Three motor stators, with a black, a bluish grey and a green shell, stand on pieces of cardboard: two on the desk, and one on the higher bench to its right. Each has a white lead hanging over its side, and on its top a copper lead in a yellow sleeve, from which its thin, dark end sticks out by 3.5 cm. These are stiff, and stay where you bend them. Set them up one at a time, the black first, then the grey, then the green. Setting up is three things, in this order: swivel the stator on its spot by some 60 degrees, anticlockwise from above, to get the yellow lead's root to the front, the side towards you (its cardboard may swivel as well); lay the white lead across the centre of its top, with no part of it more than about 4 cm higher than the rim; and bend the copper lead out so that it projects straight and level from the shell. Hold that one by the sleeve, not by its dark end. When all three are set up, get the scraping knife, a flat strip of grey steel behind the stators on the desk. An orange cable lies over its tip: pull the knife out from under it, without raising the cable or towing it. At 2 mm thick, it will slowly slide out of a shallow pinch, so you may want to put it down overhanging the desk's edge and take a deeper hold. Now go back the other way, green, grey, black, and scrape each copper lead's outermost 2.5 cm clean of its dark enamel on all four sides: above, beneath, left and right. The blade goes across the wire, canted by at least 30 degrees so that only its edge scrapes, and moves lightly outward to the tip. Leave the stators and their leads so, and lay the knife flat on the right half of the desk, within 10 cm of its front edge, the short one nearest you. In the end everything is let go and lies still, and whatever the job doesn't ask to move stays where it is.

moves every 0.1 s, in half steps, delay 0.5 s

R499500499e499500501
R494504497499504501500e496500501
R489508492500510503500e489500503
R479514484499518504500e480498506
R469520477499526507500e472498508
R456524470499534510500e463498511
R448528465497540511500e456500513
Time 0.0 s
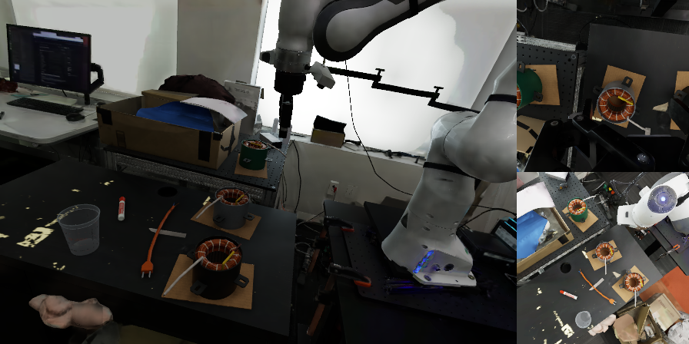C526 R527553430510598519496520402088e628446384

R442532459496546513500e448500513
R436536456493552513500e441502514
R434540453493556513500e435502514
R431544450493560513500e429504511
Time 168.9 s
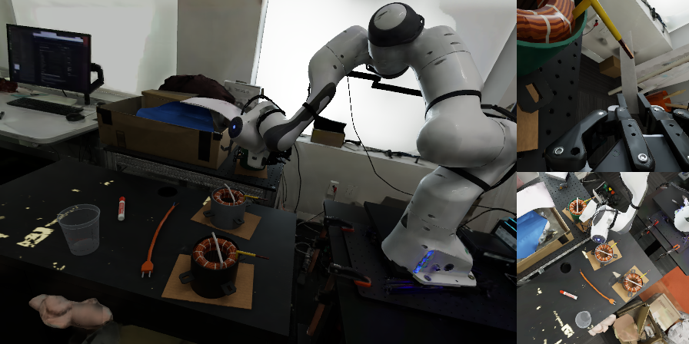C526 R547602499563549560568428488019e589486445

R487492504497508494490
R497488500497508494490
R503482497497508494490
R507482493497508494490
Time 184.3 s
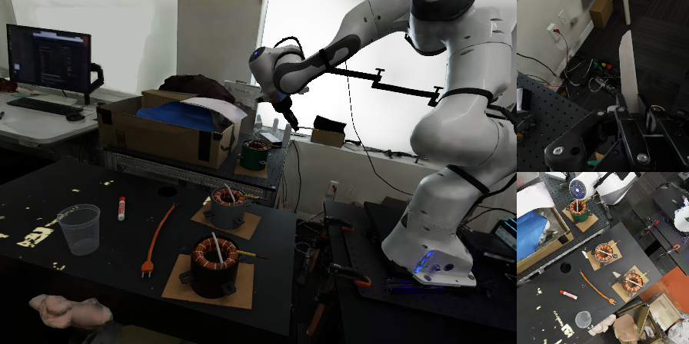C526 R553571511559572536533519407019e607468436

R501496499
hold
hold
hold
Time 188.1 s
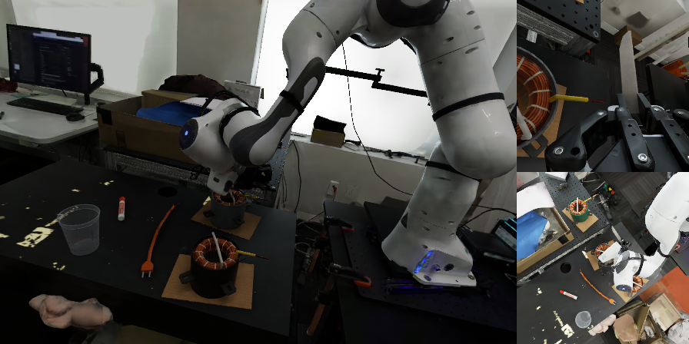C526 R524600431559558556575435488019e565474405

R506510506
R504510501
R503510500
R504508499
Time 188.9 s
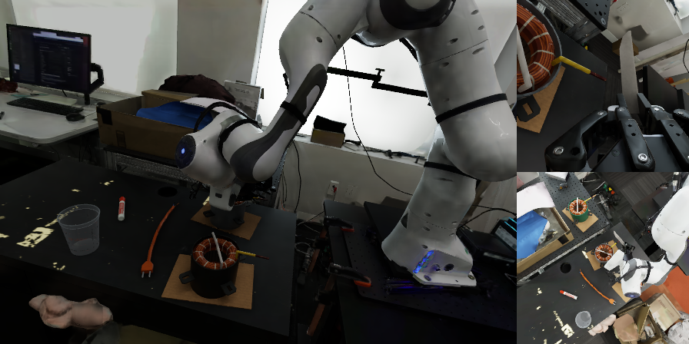C526 R524602424558556560570428499019e562475398

hold
hold
hold
R496508501
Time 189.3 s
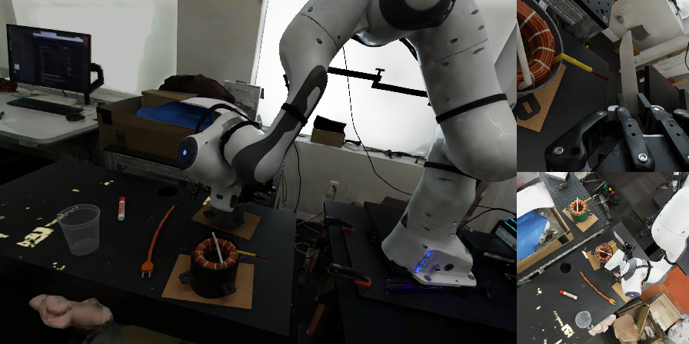C526 R525603424557556560570428500019e562475398

R490516501
R482532504
R473548504
R472554506
R472556506
R476550504
R477546506
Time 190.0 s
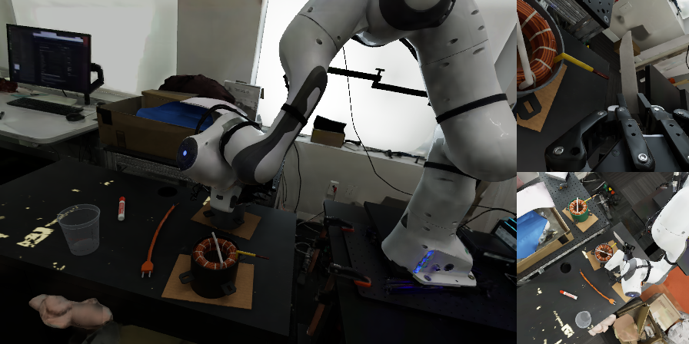C526 R524604424557556560570429500019e562475398

R483534506
R487526507506498503490
R497520506506498503490
R503518506506498506490
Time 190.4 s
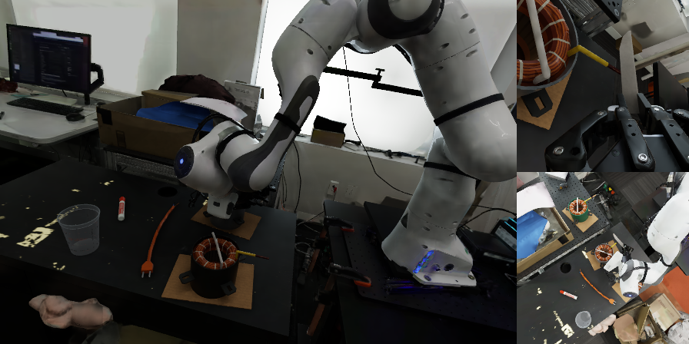C526 R523610424558557558569428501019e559479398

R510518504506498506490
R516516504507498504490
R521514504506498503490
R524514504506498503490
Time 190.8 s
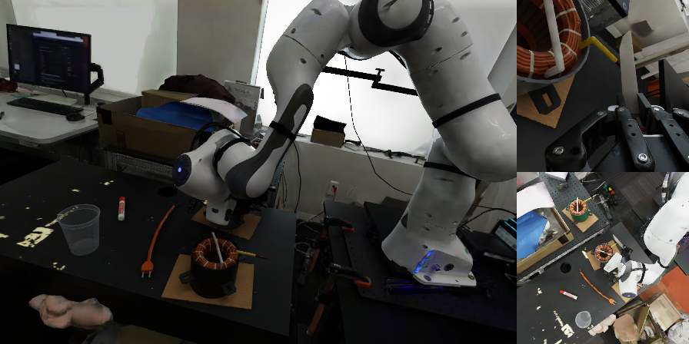C526 R523614424559557558569427502019e556482399

R524512504504498504490
R524512504504498504490
R527510504504498504490
R531508506506498506490
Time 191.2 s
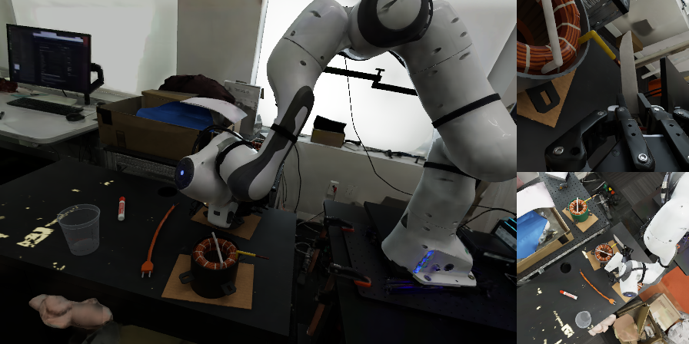C526 R525616423559557558569427501019e556483399

R528512506506498506490
R524514507506496506490
R514518509504496507490
R506522508504496507490
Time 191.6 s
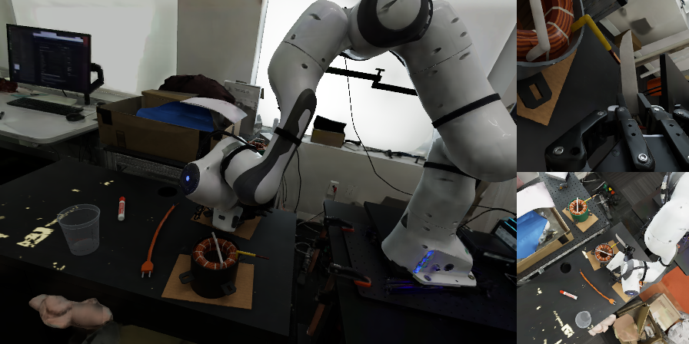C526 R529618422559556558568427501019e556483399

R490518510504498504490
R477514511504498504490
R456508513504498504490
R435502514504498504490
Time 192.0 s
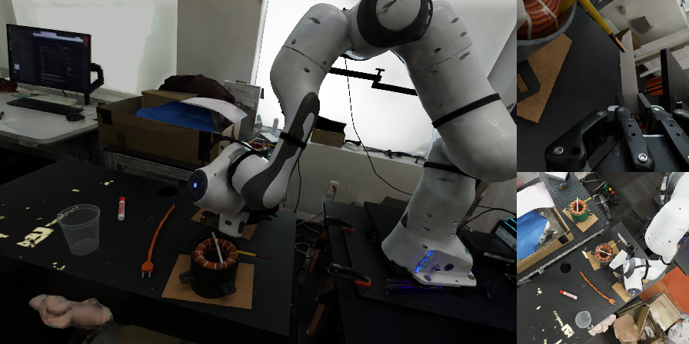C526 R533621421559556558568427501019e556483399

R421498517
R415492517
R426490517506498497490
R438490514506498497490
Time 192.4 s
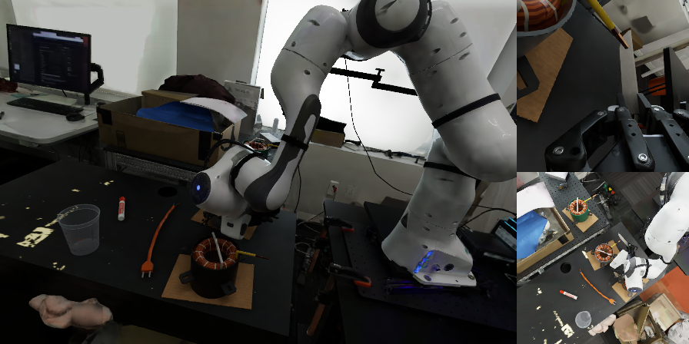C526 R533622422559557558569428501019e556483399

R460486511506498494490
R476482510506498494490
R487476510504500496490
R493474507504500496490
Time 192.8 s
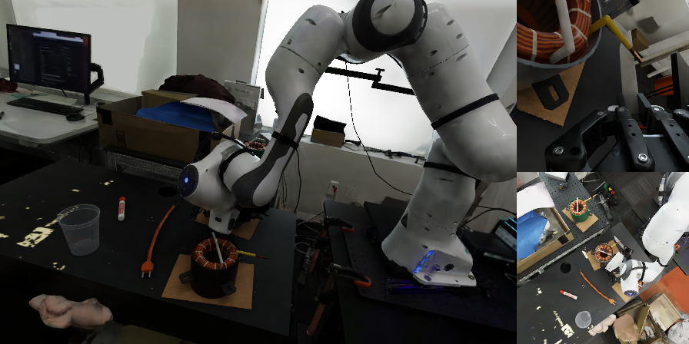C526 R524621423557559558571430501019e555485399

R501474507
R507474504
R516476501
R524476501
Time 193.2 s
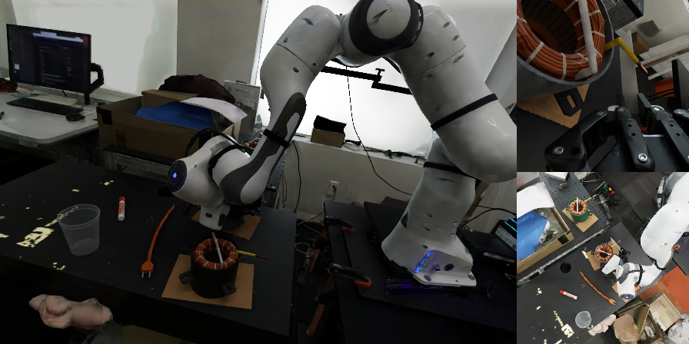C526 R519619424556558558571430501019e554487399

R531476500
R535476499
R537476500
R538478499
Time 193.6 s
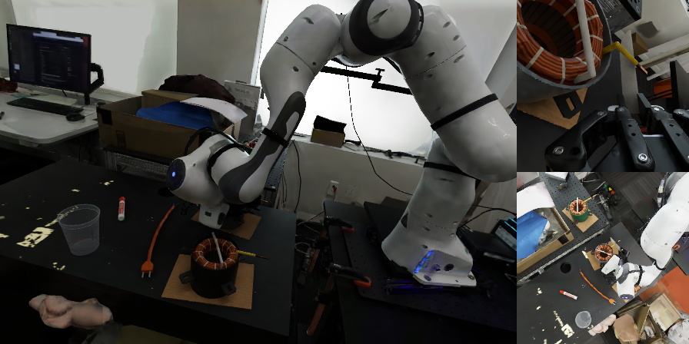C526 R518618424557558559571430501019e554486399

R538480499
R537482497
R540484497
R544488496
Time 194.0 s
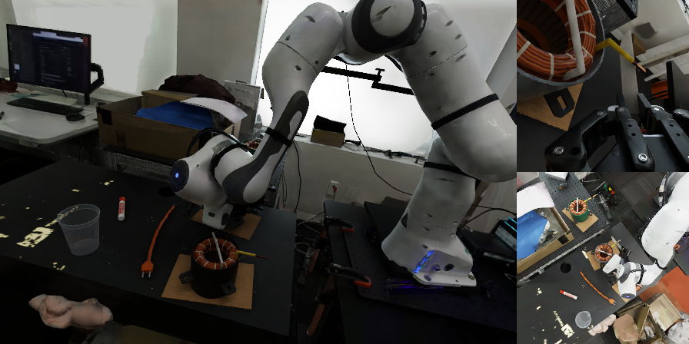C526 R521618424557557559570428501019e555485398

R545490494
R548490494
R540480500
R534470506
